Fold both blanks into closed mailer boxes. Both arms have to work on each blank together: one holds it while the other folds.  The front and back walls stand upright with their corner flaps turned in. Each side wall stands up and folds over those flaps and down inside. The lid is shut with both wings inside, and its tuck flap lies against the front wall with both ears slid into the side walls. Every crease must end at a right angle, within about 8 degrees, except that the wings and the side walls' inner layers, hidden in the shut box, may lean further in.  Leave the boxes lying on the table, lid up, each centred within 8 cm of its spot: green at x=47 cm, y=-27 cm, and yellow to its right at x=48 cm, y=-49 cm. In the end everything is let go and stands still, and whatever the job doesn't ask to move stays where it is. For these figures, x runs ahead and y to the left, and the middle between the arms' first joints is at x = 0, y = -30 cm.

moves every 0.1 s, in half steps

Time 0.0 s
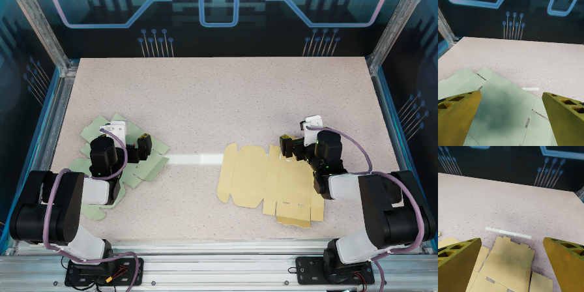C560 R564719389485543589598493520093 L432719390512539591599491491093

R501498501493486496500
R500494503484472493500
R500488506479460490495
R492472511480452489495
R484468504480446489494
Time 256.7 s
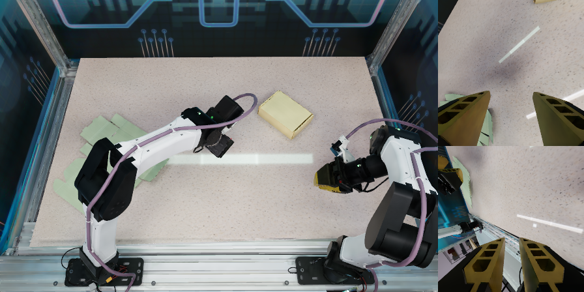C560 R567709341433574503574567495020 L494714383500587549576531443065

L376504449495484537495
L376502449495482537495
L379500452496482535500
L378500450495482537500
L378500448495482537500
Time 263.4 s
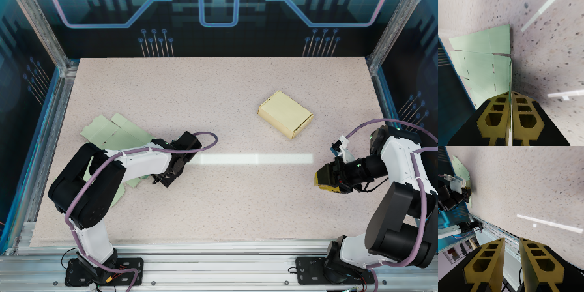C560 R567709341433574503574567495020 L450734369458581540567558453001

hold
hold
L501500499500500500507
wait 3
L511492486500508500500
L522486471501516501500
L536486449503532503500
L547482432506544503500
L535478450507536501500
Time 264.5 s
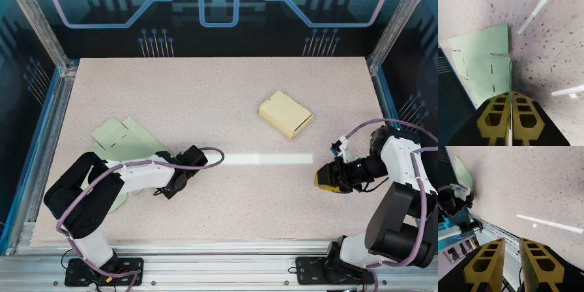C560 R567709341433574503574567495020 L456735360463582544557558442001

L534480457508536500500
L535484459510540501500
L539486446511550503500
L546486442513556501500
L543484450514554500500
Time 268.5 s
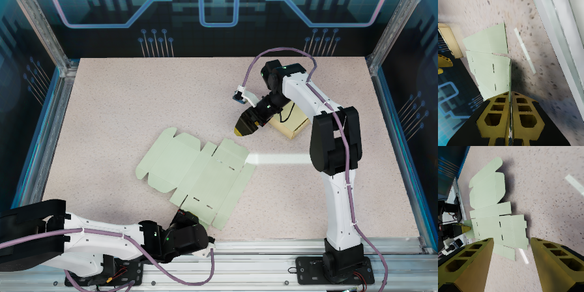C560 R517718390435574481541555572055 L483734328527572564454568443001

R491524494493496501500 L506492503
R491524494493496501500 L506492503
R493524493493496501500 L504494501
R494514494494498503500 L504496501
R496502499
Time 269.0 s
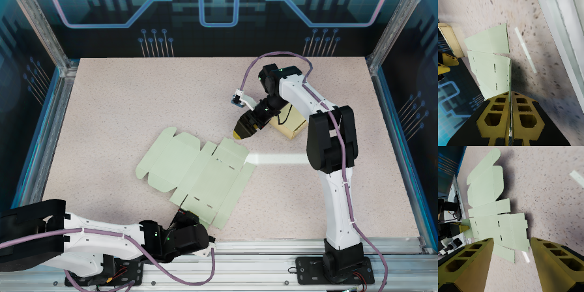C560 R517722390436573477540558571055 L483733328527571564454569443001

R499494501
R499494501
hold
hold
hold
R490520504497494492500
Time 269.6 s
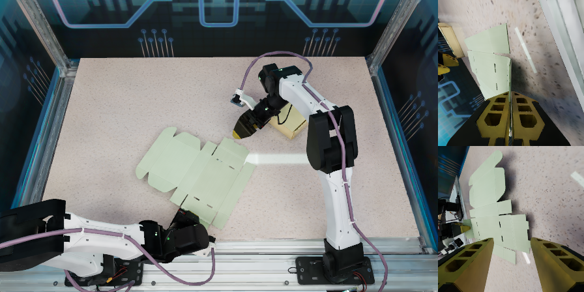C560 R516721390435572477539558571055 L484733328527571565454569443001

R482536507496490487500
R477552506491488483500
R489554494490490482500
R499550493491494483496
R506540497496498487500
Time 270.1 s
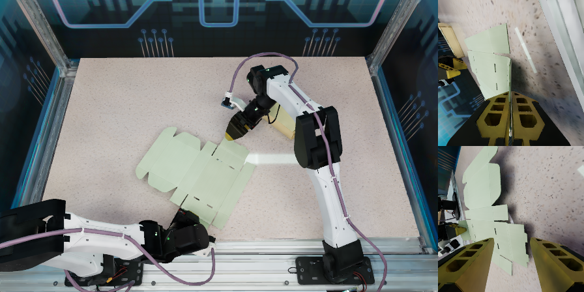C560 R511727391439573471537560571053 L484733328527571565454569443001

R504534504500500489500
R501534504501500490500
R500536506501500490500
R500532508503500491500
R500534508503500491495
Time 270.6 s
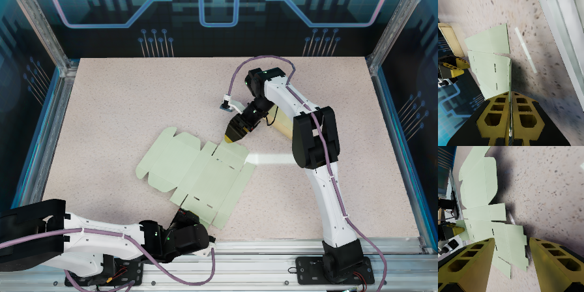C560 R510730390440573469537561570050 L484733328527571565454569443001

R502534510504502493495
R502534510504502493500
R502530510506502494500
R503530506504502493500
R504530504503502491500
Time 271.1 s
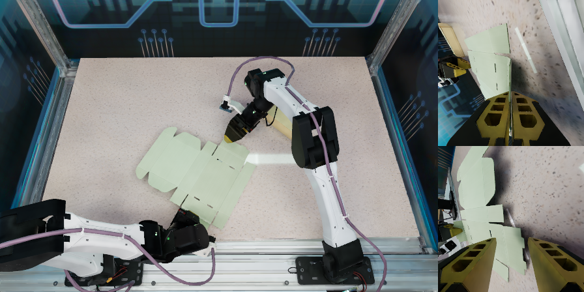C560 R510731391439574469537560571047 L484733328528571565455569444001

R506528503503502491500
R504526504503502491500
R506526503501502493500
R504520504501502493500
R503514503
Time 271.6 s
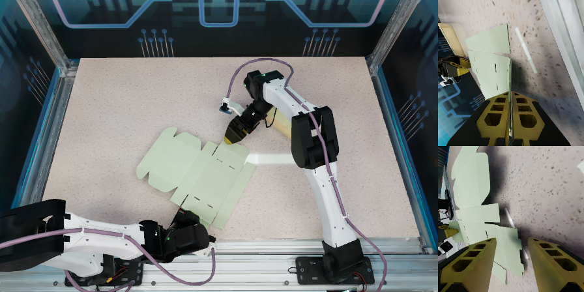C560 R510733391441575470539558571047 L484733328528571565455569444001

R503510503
R501508499
R501504499
R501504499
R501504499
R501504499
R501504499
R501504499
R500504497
R500504497
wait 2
R496504487499500499495
R490504479499500499495
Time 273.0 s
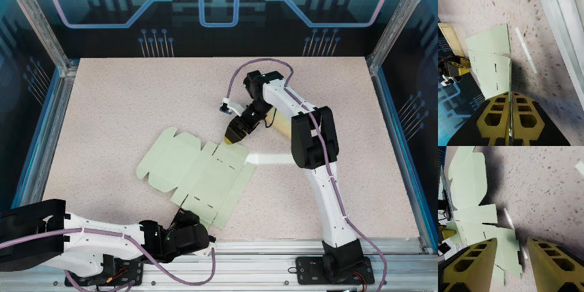C560 R510734392441576471539558572043 L484733328528571565455569444001

R498506470499500499494
R508506463499498499494
R521506462499498496494
R532506464497498494494
R531506471497498492495
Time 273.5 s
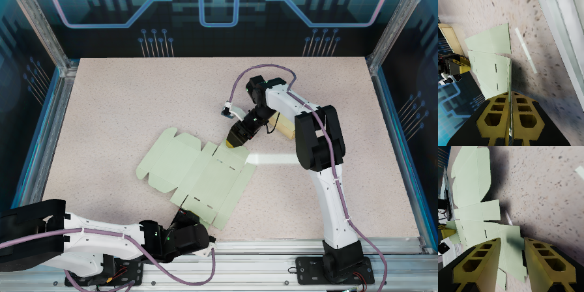C560 R511735389438574473538558572033 L484733328528571564454569444001

R528504474494498492500
R525502477494496489500 L497504500496500490500
R524502476494496489500 L496508501488500480500
R524502476493496487500 L494514500484500470500
R524502476493498487500 L494520500481502468500
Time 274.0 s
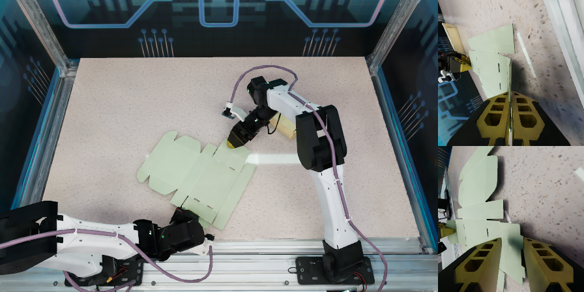C560 R511735388437573474537558573030 L484733329534571562461571441001

R524502476493498487500 L494520497486502478514
R524502476493498487500 L499516496490504487509
R524502476493498487500 L501510493494504492500
R525502477493498487500 L497510494494502494500
R524502476493498487500 L491514494
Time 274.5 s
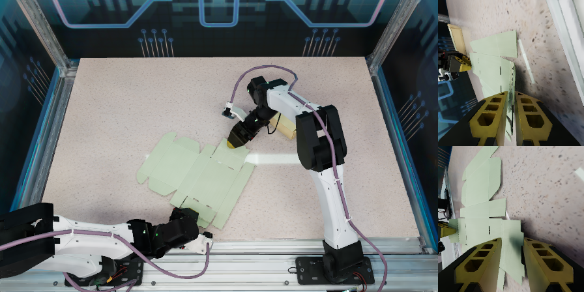C560 R511735388437573474537558573030 L484733329540570559466571439010

R524502476493498487500 L489516494
R524502476493498487500 L490512496
R525502477493498487500 L490486487497500500512
R525502477493498487500 L490460479499500499512
R524502476493498487500 L481442465499500501511
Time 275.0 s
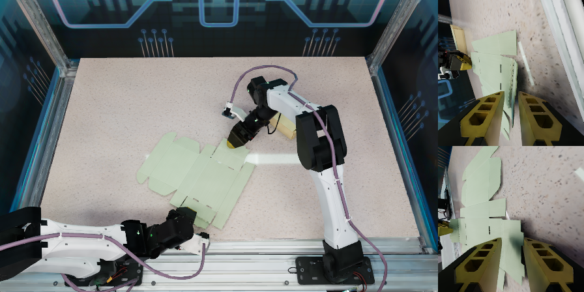C560 R511735388437573474537558573030 L483732328542569558468572438021

R524502476493498487500 L474442458499498507505
R524502476493498487500 L471460469500496511500
R524502476493498487500 L457470489500490514500
R524502476493498487500 L451476502502490516500
R524502476493498487500 L455468506503490514500
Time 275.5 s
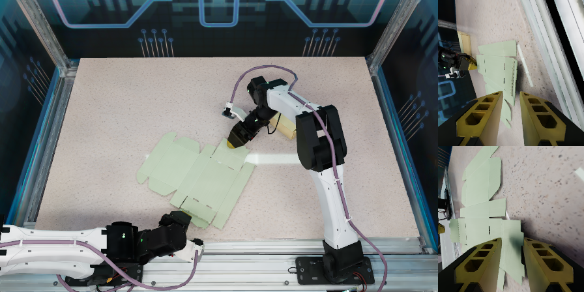C560 R511735388437573474537558573030 L480723321545570555467571437026

R524502476493498487500 L465462507504492510500
R525502477493498487500 L469468506504492510500
R525502477493498487500 L470474507504494510500
R524502476493498487500 L473476507504494510500
R524502476493498487500 L476474507504494507500
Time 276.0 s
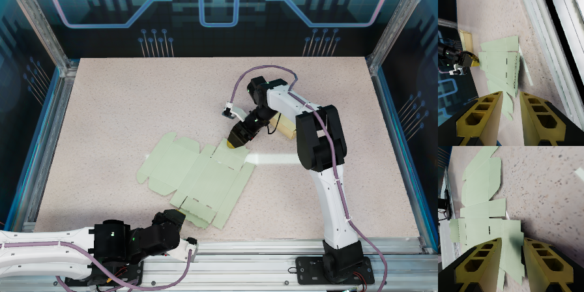C560 R511735388437573474537558573030 L477719321544571555466570437026

R524502476493498487500 L477472509504494507500
R524502476493498487500 L479472510504494507500
R525502477493498487500 L482478510504494507500
R525502477493498487500 L486482509504494507500
R524502476493498487500 L487486507504496507500
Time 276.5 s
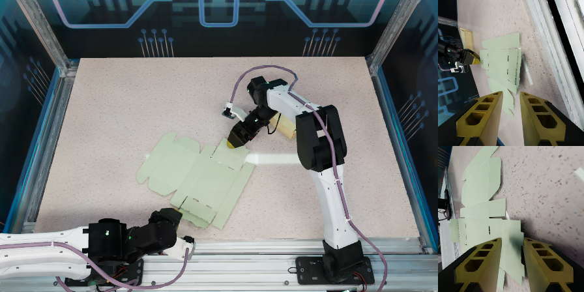C560 R511735388437573474537558573030 L475717321543571556467570437026

R524502476493498487500 L490486507504496507500
R525502477493498487500 L493484507504496504500
R525502477493498487500 L493484507504496504500
R525502477493498487500 L493484507504496504500
R525502477493498487500 L493492507504496504500
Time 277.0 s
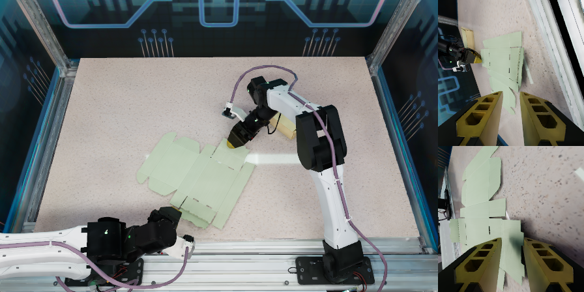C560 R511735388437573474537558573030 L474715322542571557466570437026

R524502476493498487500 L493498504
R524502476493498487500 L496500501
R524502476493498487500
R525502477493498487500
R525502477493498487500
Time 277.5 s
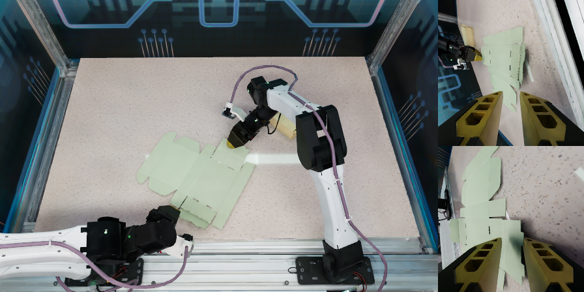C560 R511735388437573474537558573030 L473715322540571558466571438026

R524502476493498487500
R517500486493498487500
R510498493493498487500
R506498497493498487500
R500496503494498489500
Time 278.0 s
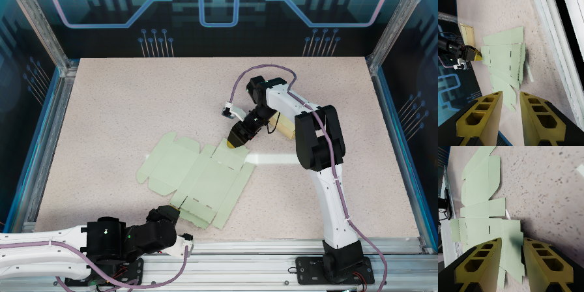C560 R511735388439574472538559571030 L473715322540571558467571437026

R500496503497498492500
R500494503493498496495
R501492501489498500495
R501488501486498503494
R503482497483498506494
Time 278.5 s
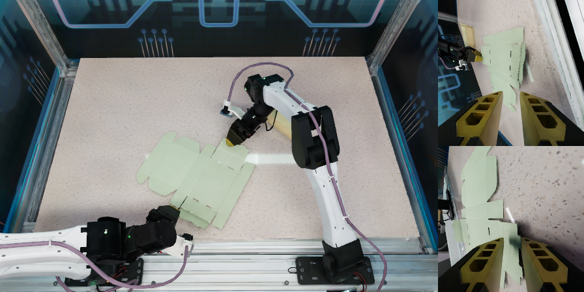C560 R510735390440574468539562568022 L473715322540571558467571437026

R503480491483498509494
R500474486483498511494
R500470483485498510494
R498468484486498511494
R500468489490498510495
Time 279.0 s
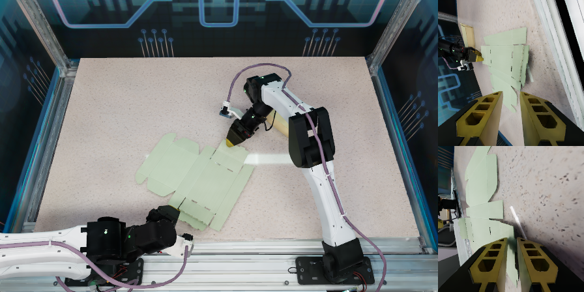C560 R510736388439570462537567564011 L473715322540571558467571437026

R500466492493498510495
R501466496496500507495
R500466500497500509495
R503470503500500506500
R504478507506498503500
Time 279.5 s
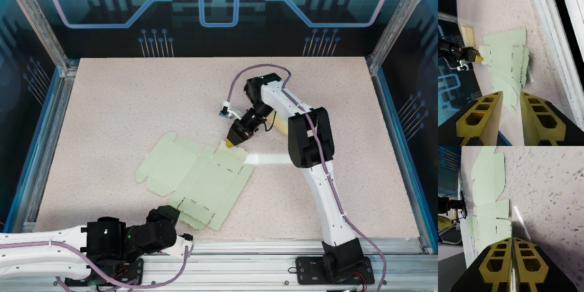C560 R509734386437567459535571561001 L473715322540571558467571437026

R504480507
R504482504
R506484503
R503488500
R501490499
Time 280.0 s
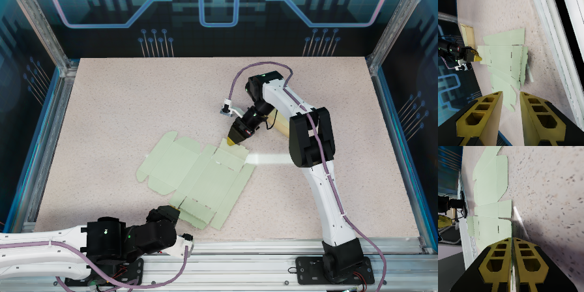C560 R510733387437567460535570563001 L473715322540571558467571437026

R499492499
R499492499
R499492499
R499492499
R499492499
R497494500
R499494499
R499494499
R499494499
R499494499
R499494499
R506488497500508500500 L495500517490490493500
R513484496500514500500 L489498534480478486500
R521482496501526501500 L485498547472470480500
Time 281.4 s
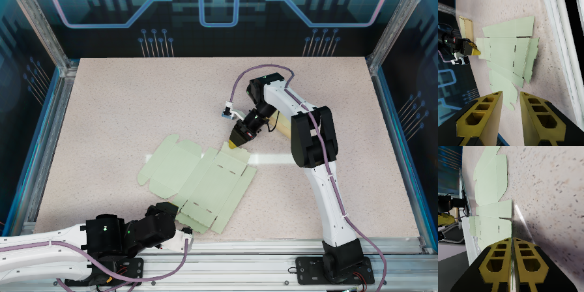C560 R512732384438566458537572559001 L472715326537572558475569432026

R526484508509538503500 L488498544469470478500
R527490512511546506500 L496496538467474476505
R523494522514550506500 L499496535466476475505
R514496525516552507500 L500498537463476472505
R512496525516552510500 L498502537463474472500
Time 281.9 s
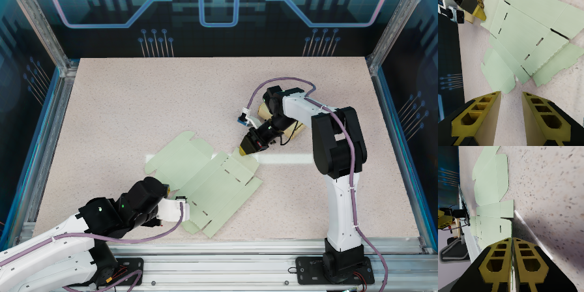C560 R520731376432569474553570547001 L467714337533577555502557418032

R510496524516552510500 L499500535462474471500
R510492524516552510500 L502498535463474469500
R509490525517552508500 L503498537463472469500
R509490523516552507500 L500498537464472468500
R509490523517552505500 L499498538464472468505
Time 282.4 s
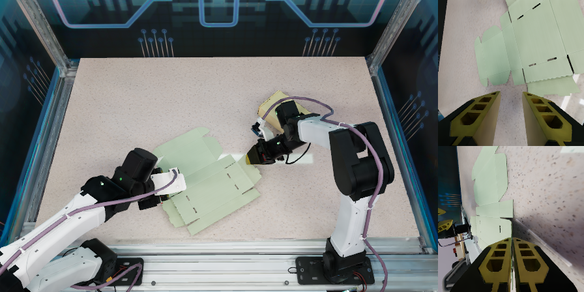C560 R524731369427569494564571530001 L463714347533583545528537411034

R509490520516554504500 L498496540464470468505
R507490518517554503500 L500494540464470468505
R504488518517554503500 L498498537461470468500
R500492517518554504500 L498502534461468468500
R496496513518554504500 L496506530459468468500
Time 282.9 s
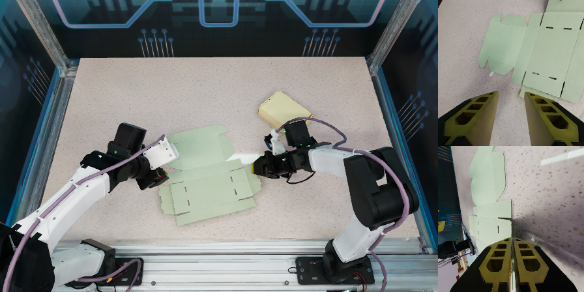C560 R527732361431570515572569511001 L461712360537584540552516416039

R495496520518548504500 L502510527456468468500
R493492530518544504500 L503514528456466468500
R493478538533532504500 L505516527454466469505
R496470535545524505500 L506518525453466468505
R498470537542516505500 L505516527453464468505
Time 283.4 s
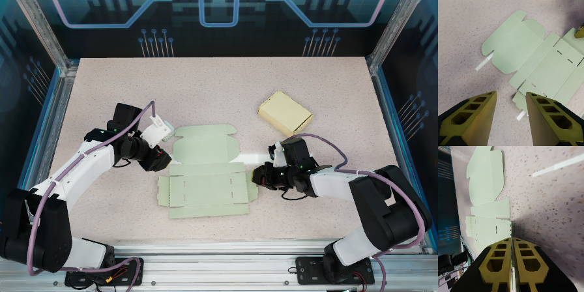C560 R527734357435570529574567503001 L461713370542584533569495427044

R496470544534512505500 L505518527453464468500
R492470548527510507500 L504518524452464469500
R492474543523508505500 L504520524450464468500
R492474540521508507500 L503518523450462468500
R492476537520508505500 L503520523450462468500
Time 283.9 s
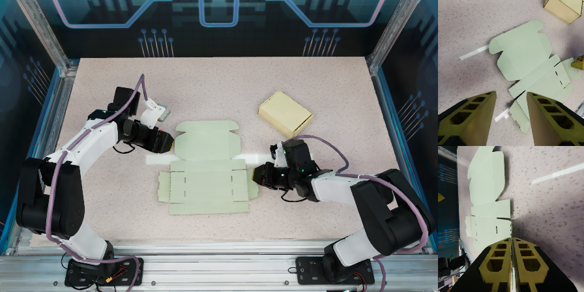C560 R527733359436568536574567506001 L461715382548583528581469450046

R492478534518506507500 L503518523449462467505
R490482527517504505500 L503520523449462467505
R492486520513502504500 L502520518450464468505
R494490514509500503500 L502520513453468471500
R496494510 L503518506456474474500
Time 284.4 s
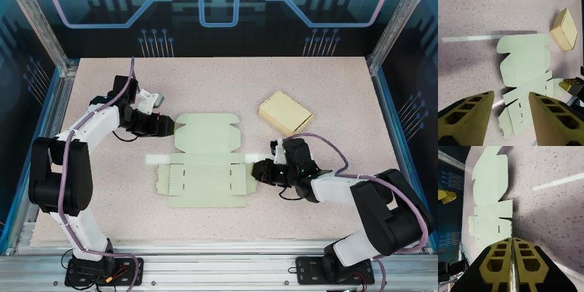C560 R526730362435564542573568509001 L461716391555580524583450476053

R499498504 L500516494464482479500
L500516489467484482500
L498518487469486483500
L499518493469486483500
L496520496469486483500
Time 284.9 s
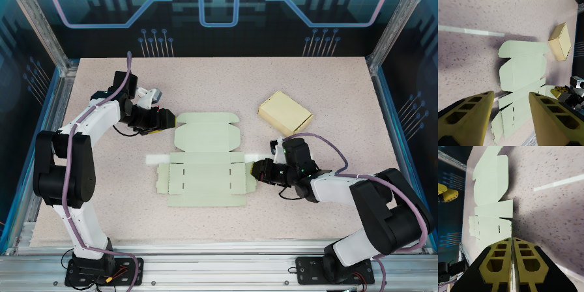C560 R526730363435563543573568509001 L462716394558578523582444487053

L494520494469486483500
L497520492469488483500
L497518486473492485500
L497518480476496488500
L496518476479498490500
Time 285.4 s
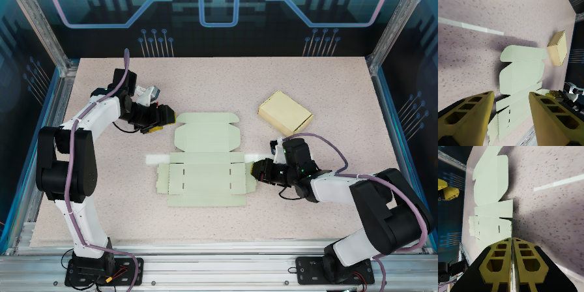C560 R526730363435563543573568509001 L462717397560577522580440495053

L496518476480498492500
L496518476480498492500
L496518476480498492500
L496518479483500492500
L498514484489500494500
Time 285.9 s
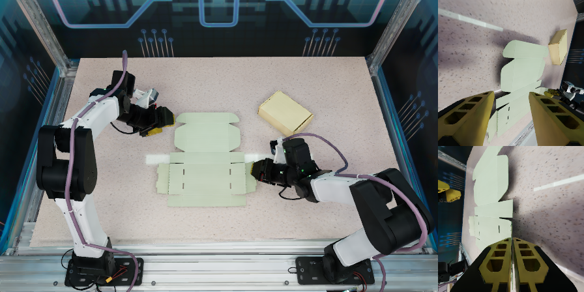C560 R526730363435563543573568509001 L461719395562577518578437500053

L501506490493500496500
L503502494
hold
hold
hold
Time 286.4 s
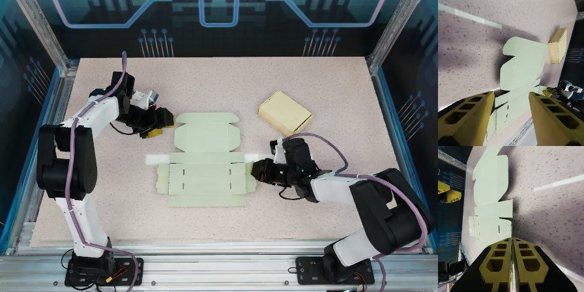C560 R526730363435563543573568510001 L461719394563576516577436501053

L510530498506508503500
L518558498509514503500
L518560498510516504500
L517562503511512503500
L520552508513510501500
L527536512514508500500
